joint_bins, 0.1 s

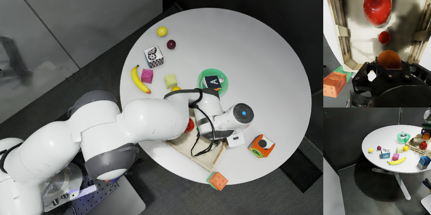R joints -14 52 -10 -85 11 136 42, 656 -271 54, 0 0 -100, 94 34 0, 69. Camera 340 -255 1063, 18 24 -95, 78 -63 -1

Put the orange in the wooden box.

128 129 128 128 128 129 128 82
